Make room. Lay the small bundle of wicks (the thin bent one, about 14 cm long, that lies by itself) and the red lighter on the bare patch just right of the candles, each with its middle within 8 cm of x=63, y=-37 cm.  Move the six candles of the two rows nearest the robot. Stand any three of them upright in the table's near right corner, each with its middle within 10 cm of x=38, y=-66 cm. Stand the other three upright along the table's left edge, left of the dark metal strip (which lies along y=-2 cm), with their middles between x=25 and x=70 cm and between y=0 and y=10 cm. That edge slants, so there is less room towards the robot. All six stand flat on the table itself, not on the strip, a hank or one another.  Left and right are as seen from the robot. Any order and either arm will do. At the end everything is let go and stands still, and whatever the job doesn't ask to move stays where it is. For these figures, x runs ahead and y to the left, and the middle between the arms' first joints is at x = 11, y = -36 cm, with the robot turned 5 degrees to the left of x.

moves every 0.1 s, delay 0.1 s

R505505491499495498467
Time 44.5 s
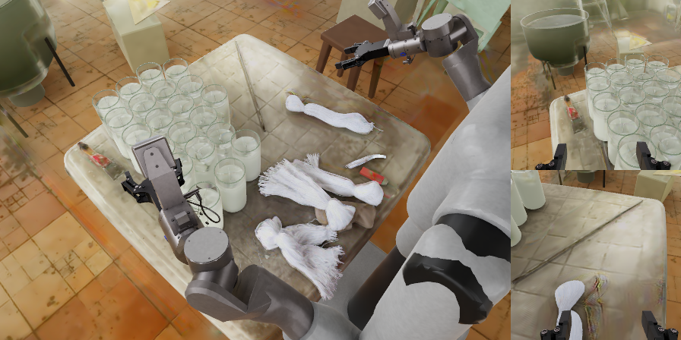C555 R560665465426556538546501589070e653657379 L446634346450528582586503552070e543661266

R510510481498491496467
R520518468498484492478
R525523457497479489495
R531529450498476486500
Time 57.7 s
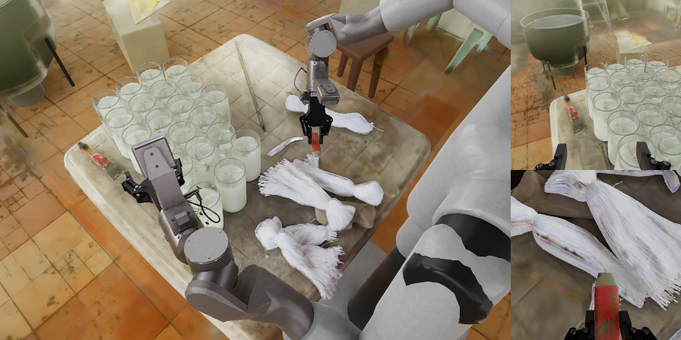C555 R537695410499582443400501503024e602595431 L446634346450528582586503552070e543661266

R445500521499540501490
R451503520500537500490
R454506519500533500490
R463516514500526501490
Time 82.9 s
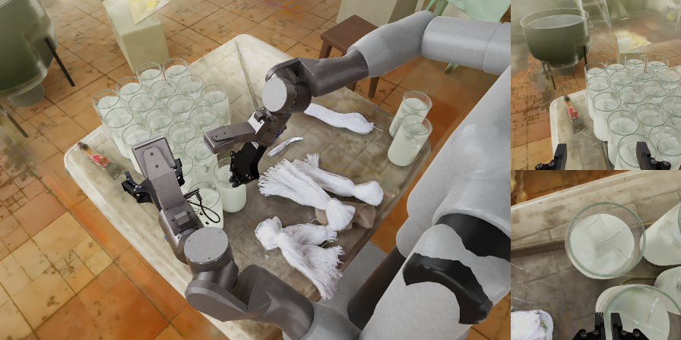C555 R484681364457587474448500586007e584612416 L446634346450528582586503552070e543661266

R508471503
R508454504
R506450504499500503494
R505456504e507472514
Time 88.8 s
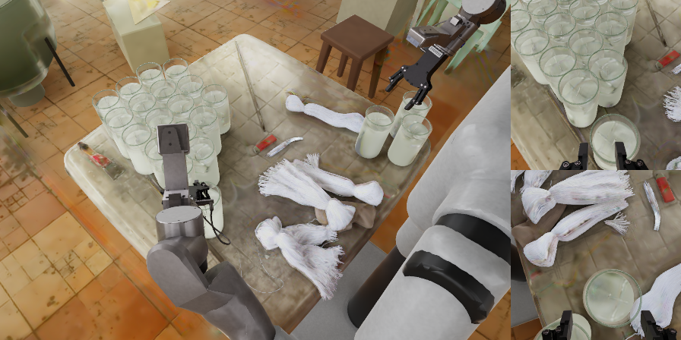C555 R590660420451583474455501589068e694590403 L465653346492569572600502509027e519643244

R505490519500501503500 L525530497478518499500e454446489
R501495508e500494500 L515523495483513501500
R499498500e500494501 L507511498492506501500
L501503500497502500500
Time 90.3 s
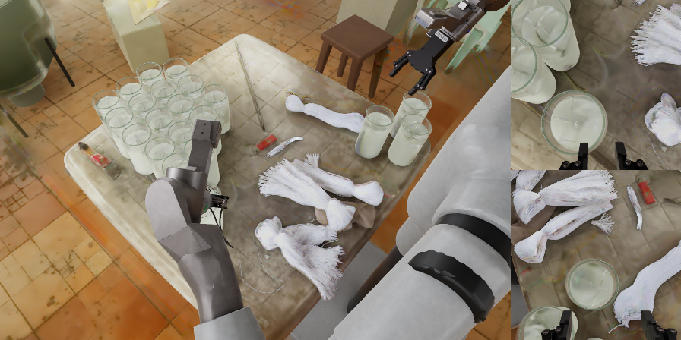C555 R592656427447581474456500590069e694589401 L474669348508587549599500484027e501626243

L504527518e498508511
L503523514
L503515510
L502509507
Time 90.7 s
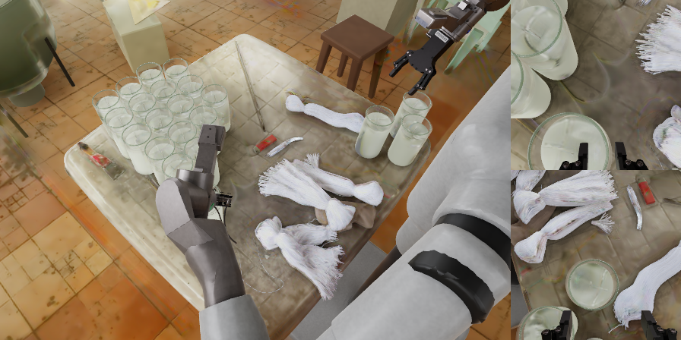C555 R592656427447581474456500590069e694589401 L475679354508587549599499484027e501630247

L500503504
L500502501
L500502500500500500474
L501502501500500500474
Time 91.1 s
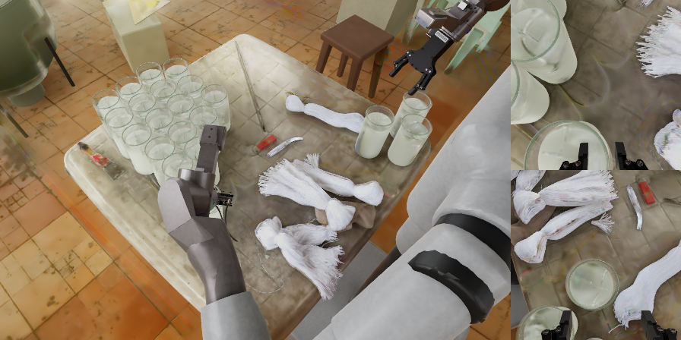C555 R592656427447581474456500590069e694589401 L475680355508587549599499484021e501631248

L501502501500500500485
L501502501500500500494
L500496497500500500494
L499490494500500500494
L497481489
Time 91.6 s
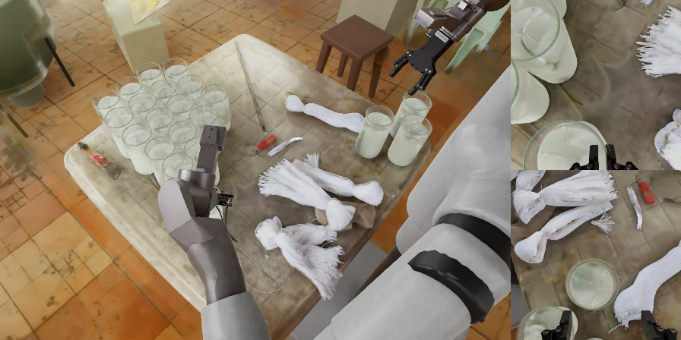C555 R592656427447581474456500590069e694589401 L475680355509587549599499484007e501631248

L494474489
L494480494
L496490499e497491496
L500495501e498494498
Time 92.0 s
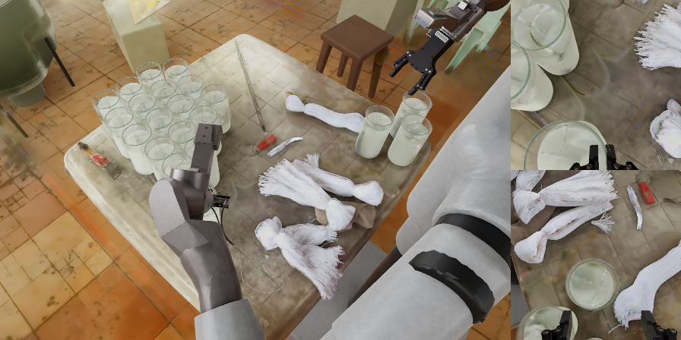C555 R592656427447581474456500590069e694589401 L474675351509587549599498485007e500627245

L498496501
L499495502
L499496502
L499496502
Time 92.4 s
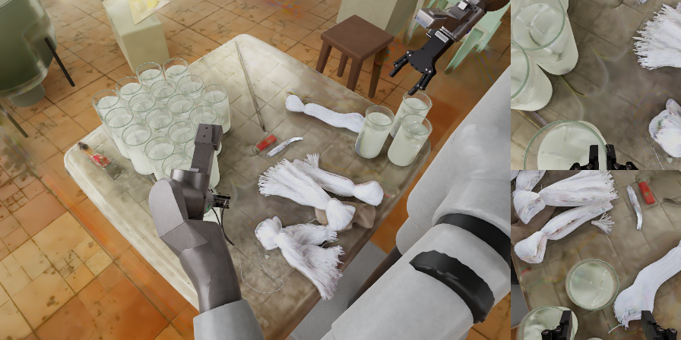C555 R592656427447581474456500590069e694589401 L474674351509587548599499484007e500626244

L498497502
L499498501
hold
hold
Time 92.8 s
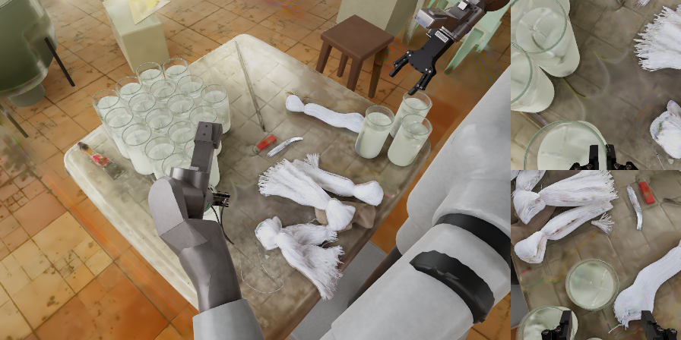C555 R592656427447581474456500590069e694589401 L474673351508587549599499484007e500625244

hold
L497500492
L493500483
L487501469
L484502459
L482504456
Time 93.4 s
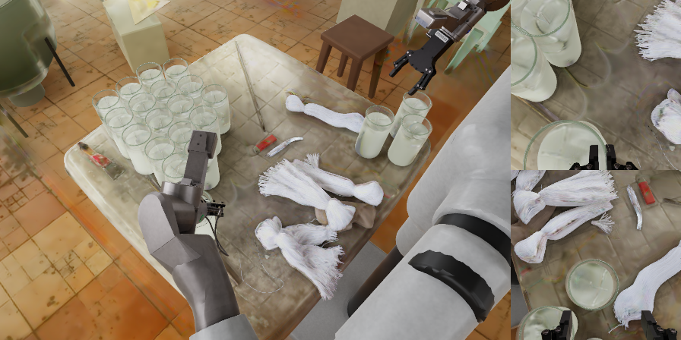C555 R592656427447581474456500590069e694589401 L471673344509586550599500483007e502621238

L482505457
L488512467
L491518475e509492489
L496519486e505496494
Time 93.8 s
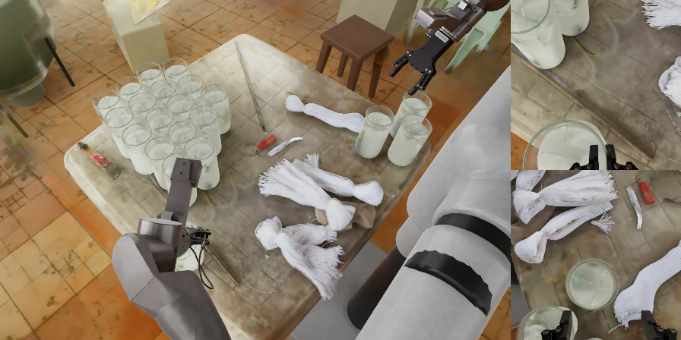C555 R592656427447581474456500590069e694589401 L465675330508586550599500483007e507614230

L498516492
L500510497499500500520
L501506498500500500520
L500503499500499499516
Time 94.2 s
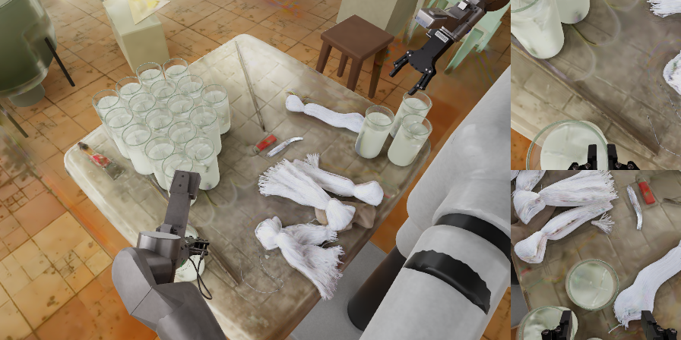C555 R592656427447581474456500590069e694589401 L464679328508587550599501484016e508614229

L501504498
L501504498
L501505497
L501504498
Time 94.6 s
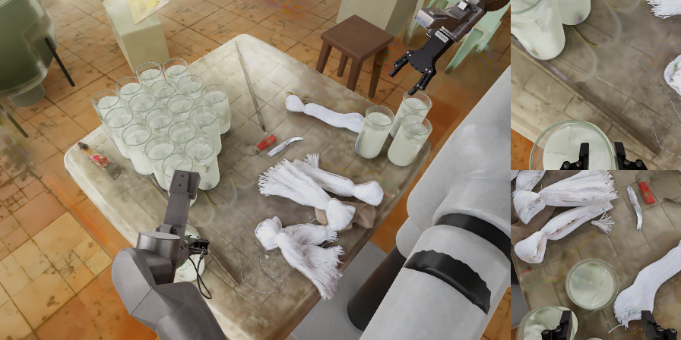C555 R592656427447581474456500590069e694589401 L464679328508586550599500484025e508614229

L501503498
hold
hold
hold
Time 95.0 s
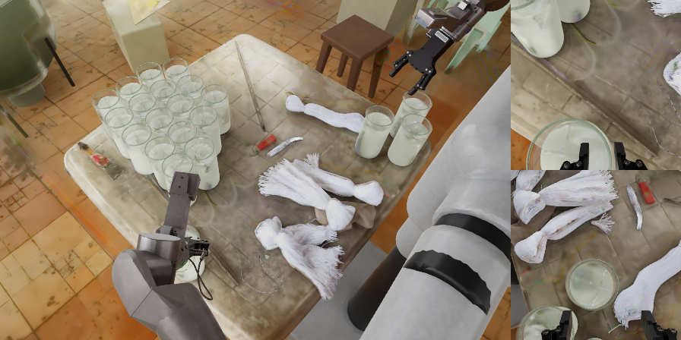C555 R592656427447581474456500590069e694589401 L465680327508587549599500484025e508614229

hold
L500490500
L500480500
L498465507500502501500
L497458512500503501500
L490465531501506502500
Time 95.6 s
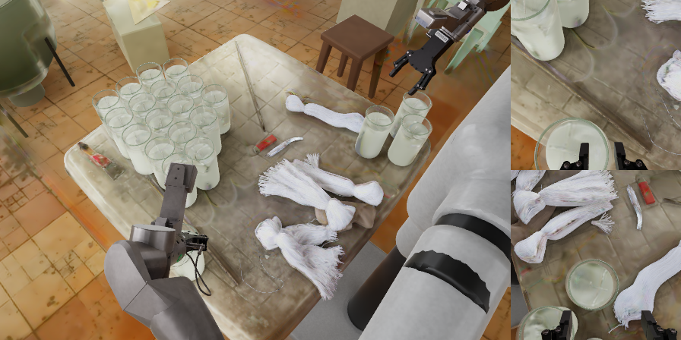C555 R592656427447581474456500590069e694589401 L464672328510587549599498484025e506612230

L487479547501509502500
L480489559500511502500e463526559
L479490573501513501500e461530574
L480490578501514501500e462521580
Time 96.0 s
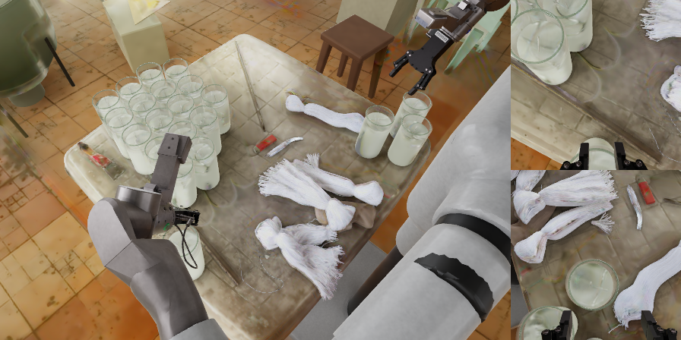C555 R592656427447581474456500590069e694589401 L460667340513587548597498475025e496613241

L481490576501514501500e466509580
L486490557501510501500
L489493536501506501500
L494497516501503501500
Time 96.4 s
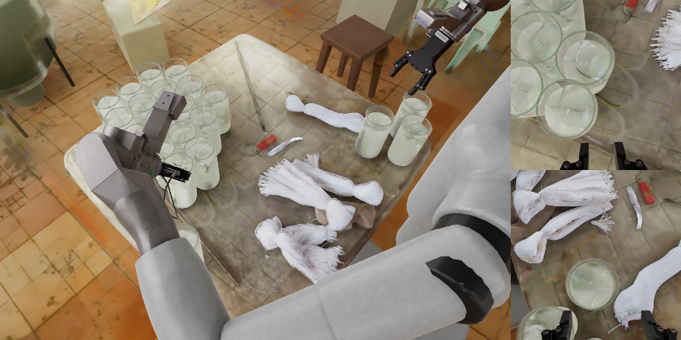C555 R592656427447581474456500590069e694589401 L454665364520587545592499461025e486617265

L498498505
hold
hold
L502508506
L504518511
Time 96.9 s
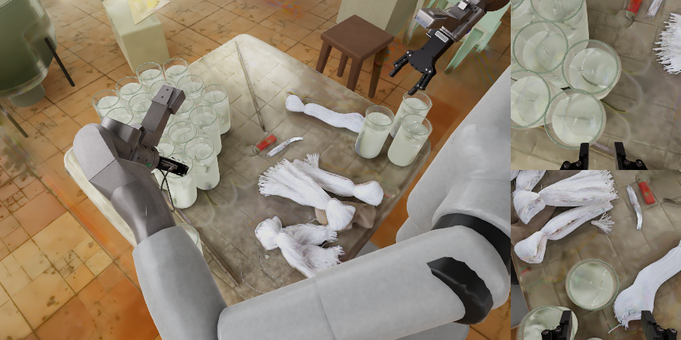C555 R592656427447581474456500590069e694589401 L453665367520587546591500459025e485617268

L508528514
L508532515e500502509
L508529513e498499508
L505524510
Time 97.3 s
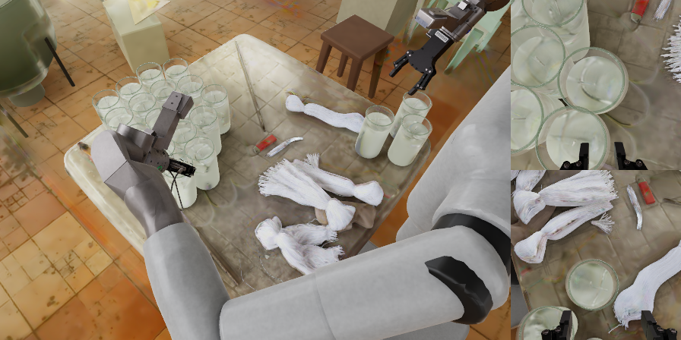C555 R592656427447581474456500590069e694589401 L456675372521586546591500459025e485619271

L503514508
L503509505
L501505502
L501503501e498495500
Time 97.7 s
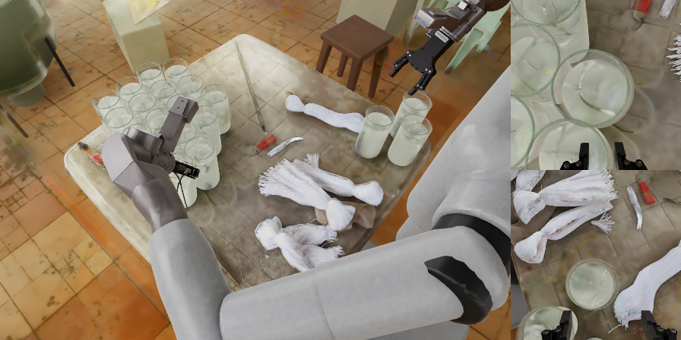C555 R592656427447581474456500590069e694589401 L457680375521587546591500459025e485620274

L500501501500500500475e497493500
L498501499499500501475
L498500499500500501486
L500500500500500500494
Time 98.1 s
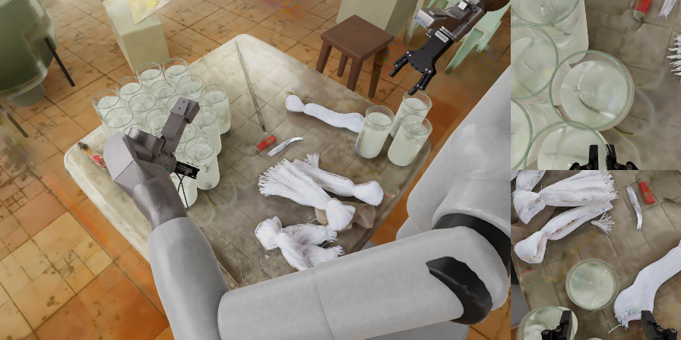C555 R592656427447581474456500590069e694589401 L457681375521587546591500459007e485619274

L499494496500500500494
L499489493500500500494
L498480490
L498473491e495481487
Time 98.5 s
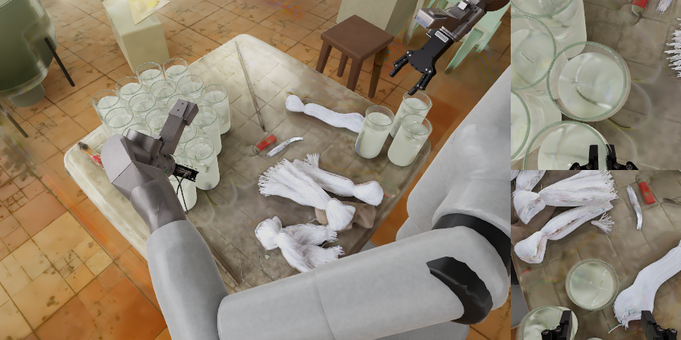C555 R592656427447581474456500590069e694589401 L457680372521587544591499459007e485618272

L497478496e496484491
L496489500
L499496502
L500496503
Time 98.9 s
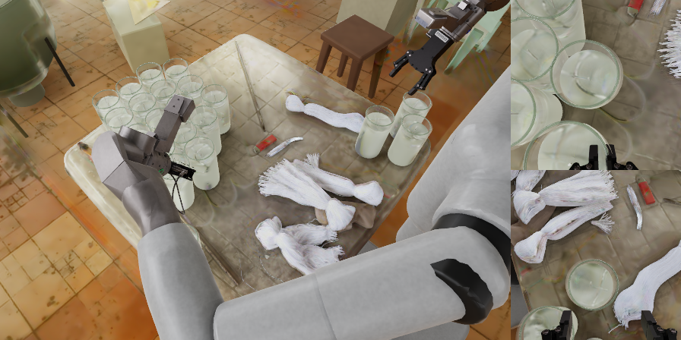C555 R592656427447581474456500590069e694589401 L456675370521587545591499459007e484614269

L500496503
L500496503
L500496503
L500498502
hold
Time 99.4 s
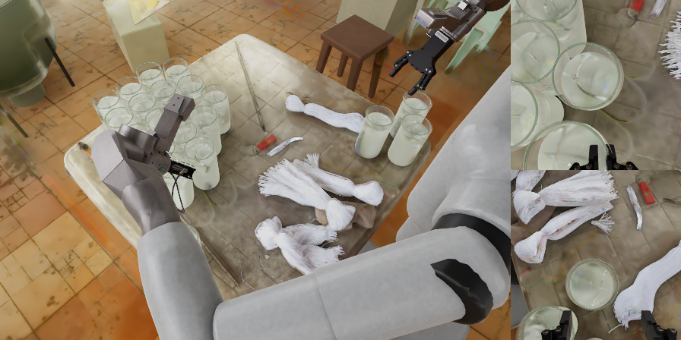C555 R592656427447581474456500590069e694589401 L456674371521587545591500459007e484614268

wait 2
L498500492500494500494
L495500483500488500494
L489501467499479500494
L486501459500473500494
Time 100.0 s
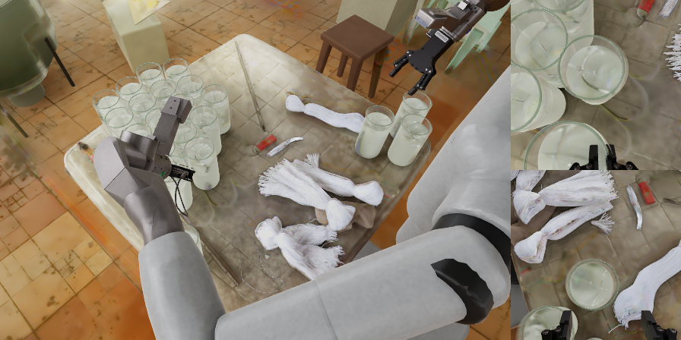C555 R592656427447581474456500590069e694589401 L455673367515587548596500471007e485613263

L487502455499473500494
L488503456499474500494
L490509466499480500494
L492516473499485501494
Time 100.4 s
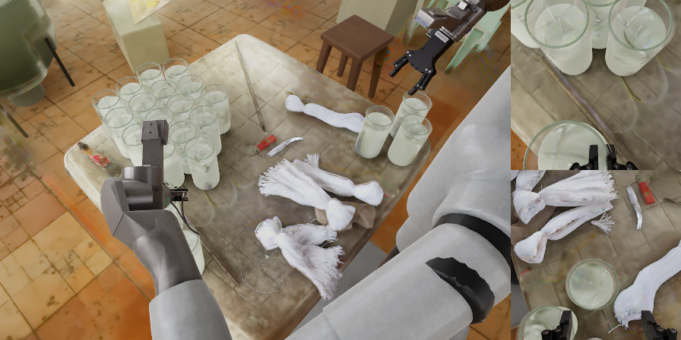C555 R592656427447581474456500590069e694589401 L449674351496586550600499509007e491613248

L497518485499492500494
L500516492
L499508498500499500520
L498505498500499500520
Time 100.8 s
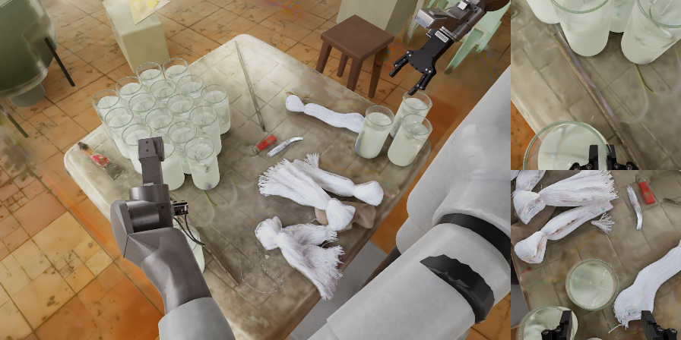C555 R592656427447581474456500590069e694589401 L448679347491587549598500519009e494614244

L499503498500500500516e499495499
L500505496e498495499
L499505495
L499504496
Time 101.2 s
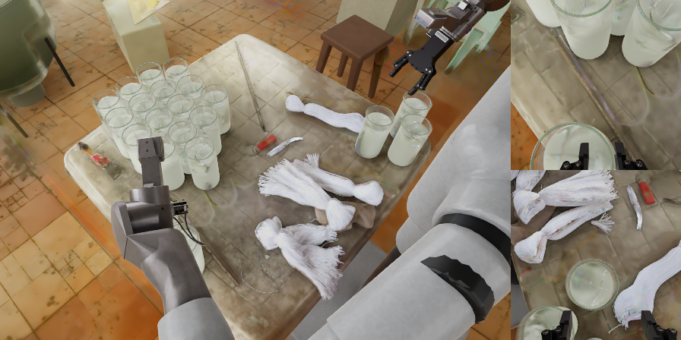C555 R592656427447581474456500590069e694589401 L448679347491586550598500518025e494613243

L500503497
L500502498
L500502499
hold
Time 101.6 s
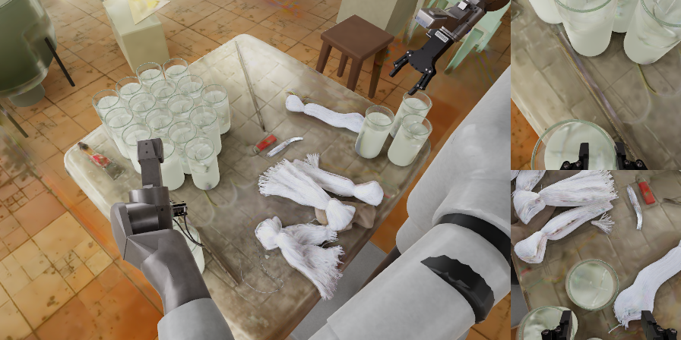C555 R592656427447581474456500590069e694589401 L448680346491586549598500519025e494613243

hold
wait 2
L500486500
L500473500
L505459512500503501500
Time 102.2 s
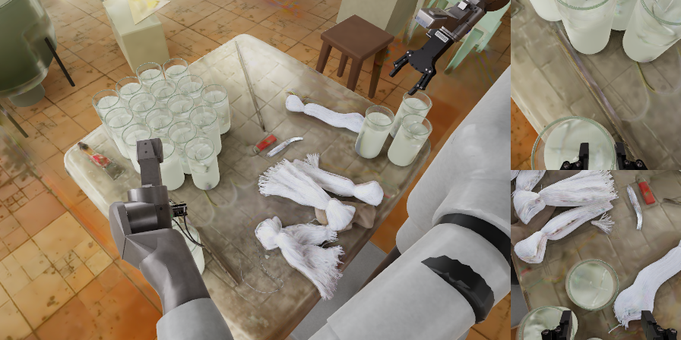C555 R592656427447581474456500590069e694589401 L448678346491587549598499519025e493612244

L512454524500506501500
L524468546502512501500
L533486561502517501500
L538498564500518499500
